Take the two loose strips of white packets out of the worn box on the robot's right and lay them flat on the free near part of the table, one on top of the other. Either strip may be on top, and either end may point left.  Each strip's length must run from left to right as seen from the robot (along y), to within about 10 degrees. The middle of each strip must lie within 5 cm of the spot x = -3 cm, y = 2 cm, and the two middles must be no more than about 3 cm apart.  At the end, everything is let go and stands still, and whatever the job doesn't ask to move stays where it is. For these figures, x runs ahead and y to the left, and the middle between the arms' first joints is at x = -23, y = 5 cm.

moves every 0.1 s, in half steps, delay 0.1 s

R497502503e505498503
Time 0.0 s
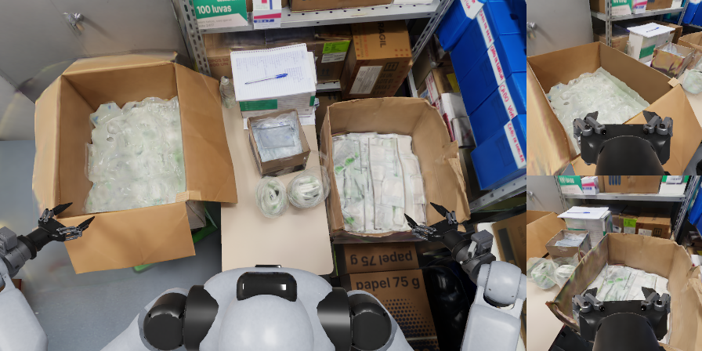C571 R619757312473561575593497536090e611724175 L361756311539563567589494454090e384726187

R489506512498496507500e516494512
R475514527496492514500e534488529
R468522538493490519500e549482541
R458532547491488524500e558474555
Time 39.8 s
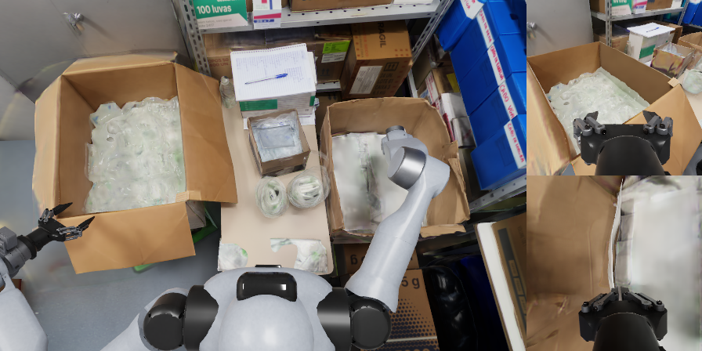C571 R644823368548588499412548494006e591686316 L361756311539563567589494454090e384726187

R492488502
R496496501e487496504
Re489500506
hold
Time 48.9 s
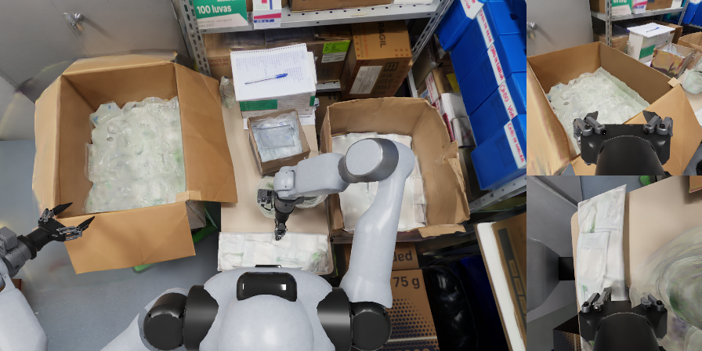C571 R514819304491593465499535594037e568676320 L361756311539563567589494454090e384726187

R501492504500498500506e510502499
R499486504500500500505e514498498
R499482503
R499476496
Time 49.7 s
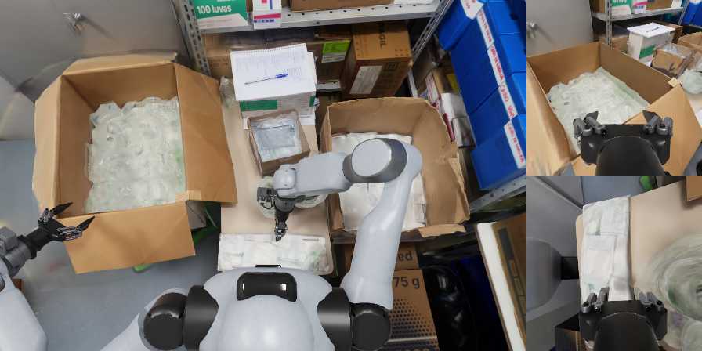C571 R514814304492593465498535594042e571671318 L361756311539563567589494454090e384726187

hold
R504484499501498502500e508488493
R516448499501488504500e527462479
R533402498504476505500e549428455
R548368491506466506500e565404429
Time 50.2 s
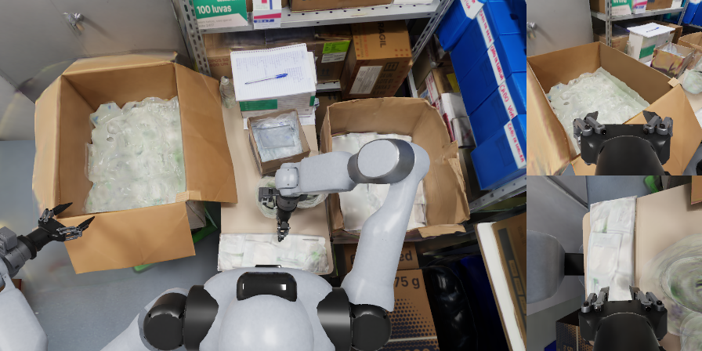C571 R518803303493593465489534593042e576664312 L361756311539563567589494454090e384726187

R565354481512458505500e575396407
R576356476515456500500e580402390
R583368471517456495500e577420385
R580392474518462490500e568440390
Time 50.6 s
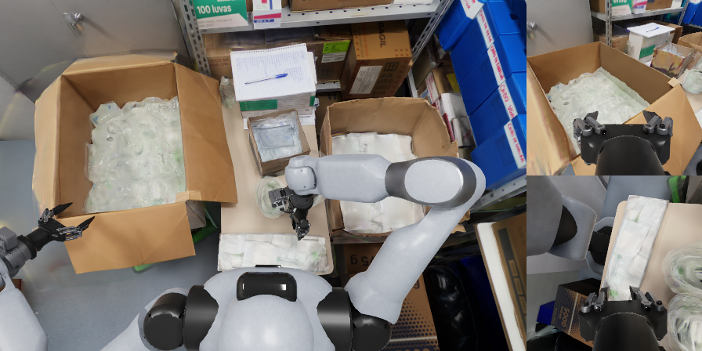C571 R533774300504596473461526588042e590647295 L361756311539563567589494454090e384726187

R567420479516470491500e551460410
R543454488513482494500e532478442
R517482495506492498500e514492477
R504496499
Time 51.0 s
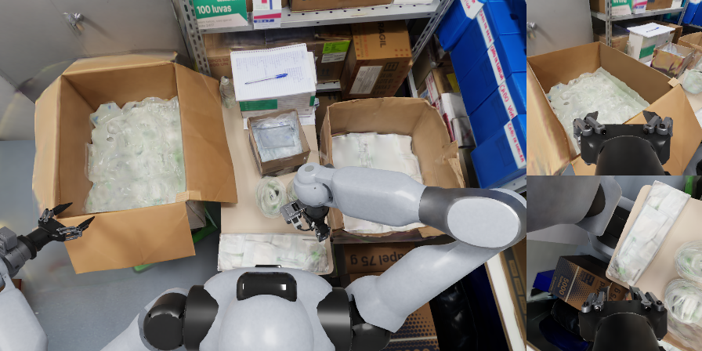C571 R542763297512598482450522584042e598640281 L361756311539563567589494454090e384726187

hold
hold
hold
hold
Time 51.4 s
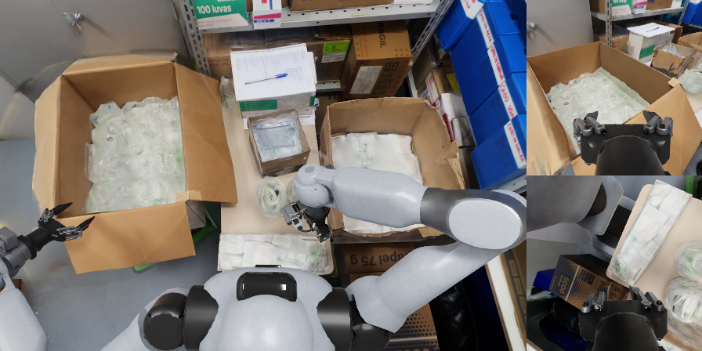C571 R542763297512598482449522583042e598640281 L361756311539563567589494454090e384726187

hold
hold
hold
hold
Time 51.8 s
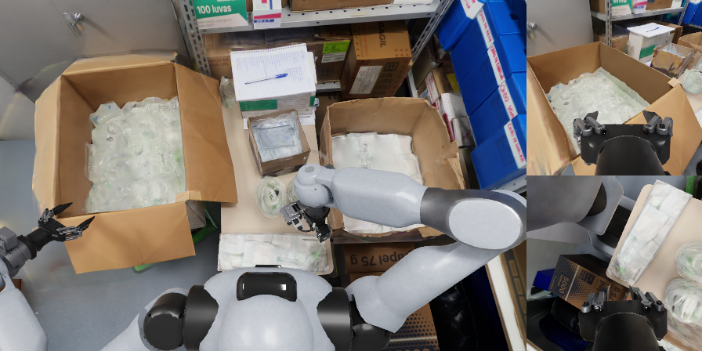C571 R542763297512598482449522583042e598640281 L361756311539563567589494454090e384726187

hold
hold
hold
hold
